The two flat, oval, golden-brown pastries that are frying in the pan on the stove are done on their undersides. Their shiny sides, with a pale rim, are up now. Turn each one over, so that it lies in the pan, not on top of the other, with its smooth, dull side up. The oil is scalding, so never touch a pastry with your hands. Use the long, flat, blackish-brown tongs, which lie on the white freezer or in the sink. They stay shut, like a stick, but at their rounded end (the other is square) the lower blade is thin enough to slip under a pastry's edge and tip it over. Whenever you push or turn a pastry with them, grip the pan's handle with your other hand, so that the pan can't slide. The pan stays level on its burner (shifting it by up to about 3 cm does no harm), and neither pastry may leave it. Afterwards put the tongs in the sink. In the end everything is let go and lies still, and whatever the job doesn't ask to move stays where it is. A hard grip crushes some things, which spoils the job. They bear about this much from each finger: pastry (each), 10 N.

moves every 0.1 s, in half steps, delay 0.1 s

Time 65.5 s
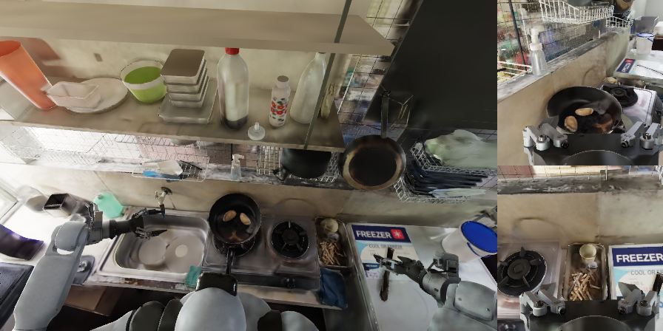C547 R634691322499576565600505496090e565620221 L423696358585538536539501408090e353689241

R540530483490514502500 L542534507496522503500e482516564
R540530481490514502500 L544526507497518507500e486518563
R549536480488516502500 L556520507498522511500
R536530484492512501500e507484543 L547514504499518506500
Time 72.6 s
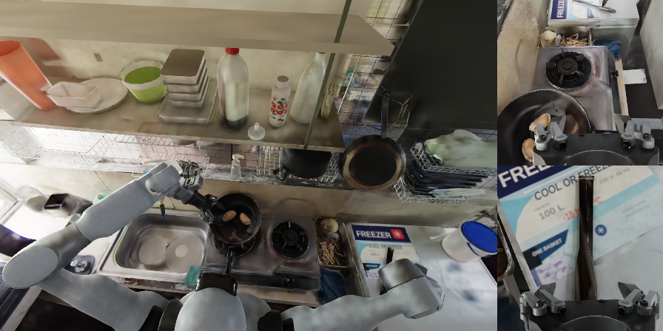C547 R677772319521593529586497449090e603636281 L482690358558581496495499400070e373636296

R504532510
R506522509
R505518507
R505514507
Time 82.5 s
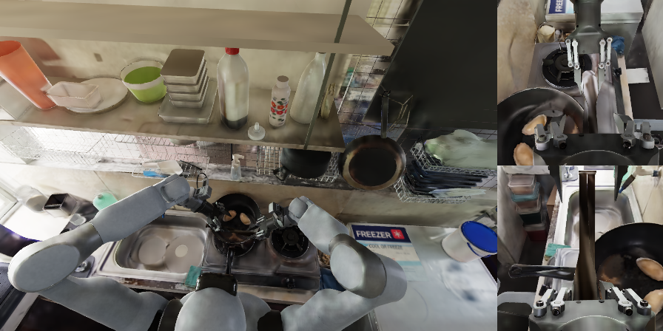C547 R507723357433574503505500600037e571614284 L487704358559581497496499400070e390620290

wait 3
L504526499498502502493
L508548501498502502493
L506542497498500500495
L504534497498500500491
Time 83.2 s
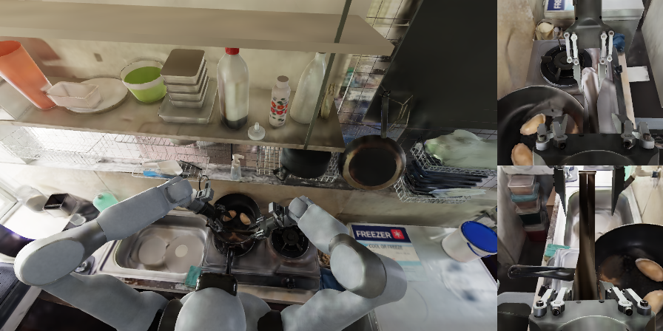C547 R507723357433574504505499600037e571614284 L489709359558581496495499400065e391620292

L502532500500502500492
L502534500498502500494e493512521
L502526498
L502518500
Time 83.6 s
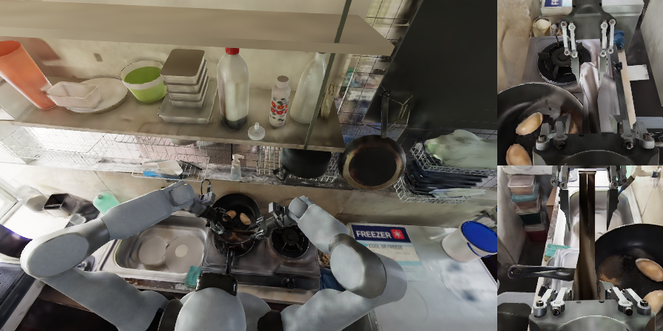C547 R507723357433574504505499600037e571614284 L489715359558581495494498400057e391621296

L504514499500500502494
L506512499500500502494
L508512497500500500495
L508512499
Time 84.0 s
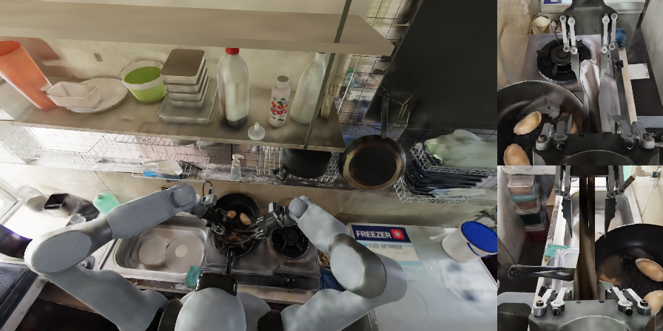C547 R507723357433574504505499600037e571614284 L490718359558582495494498400051e391622298

L510512496
L508506499
L504502497500500500460
L502500500500500500460
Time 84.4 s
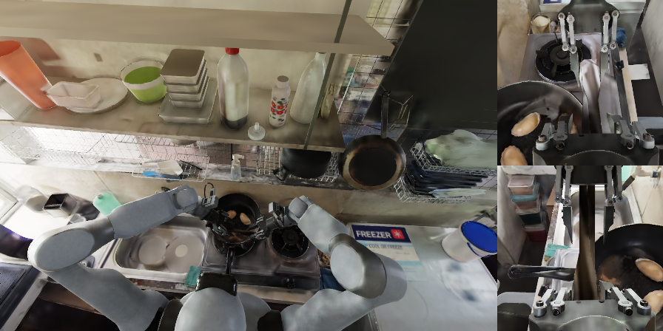C547 R507723357433574504505499600037e571614284 L491720359558581495494498400045e392622299

L500500500500500500460
L500498502500500500467
L500498502500500500467
L500500502500500500467
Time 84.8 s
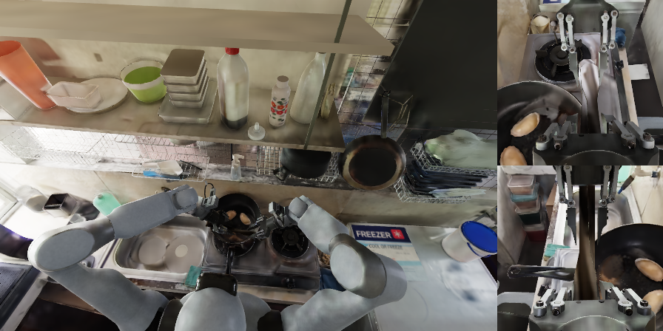C547 R507723357433574504505499600037e571614284 L492720358558581495494498400034e392622299

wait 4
R500500498500498502524
R500500498500498502524
R500500500500500500521
R502502502500500498507
hold
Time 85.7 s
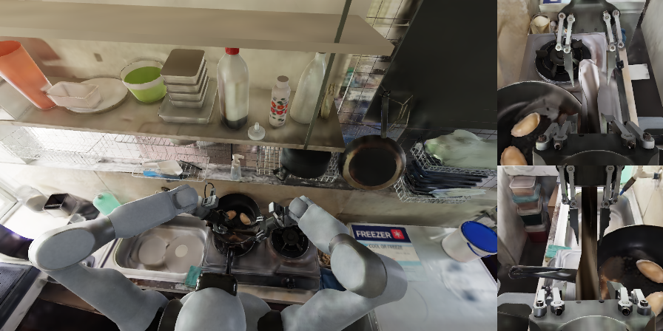C547 R506723357433574503504499600059e571614284 L492720359558581495494498400034e392622299

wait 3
R516476499
R532450499
R531446505
R526460498497506505500
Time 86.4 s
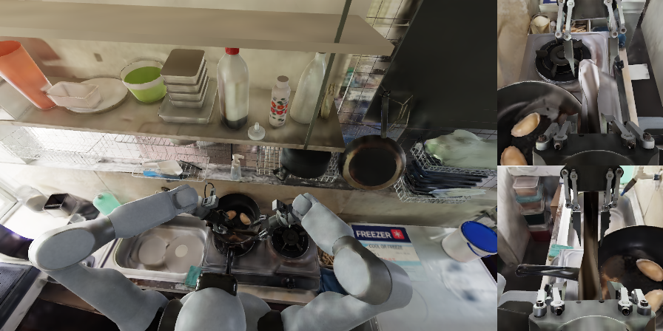C547 R510717356433574502503500600059e573614281 L492720359558581495494498400034e392622299

R524468488489508508500
R517490479480512511500
R504510473474516512500
R500526464470516513500 L483498509
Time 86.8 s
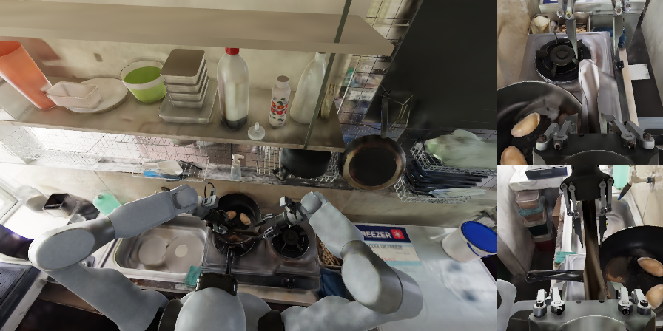C547 R514713354429570499510511599059e576615278 L492720359558581495494498400034e392622299

R498528460468516515500 L468498517500498502490
R498528460468516515500 L459498525
R498528460468516515500 L459498525501498504490
R498526462468516515500e542528511 L458498527
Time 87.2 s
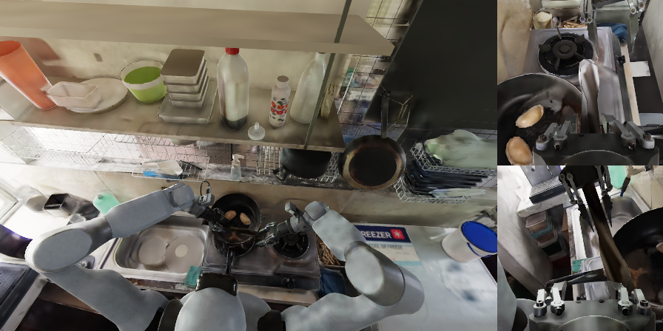C547 R514718346422562494518533593059e581618281 L486720361557582495495498400034e390623298

R498528462468516515500e546532511 L460498527501498504490e480514501
R496526462468516515500 L460498527
R496528462468516515500 L461498524500498502490
R493528467468516515500 L459502525
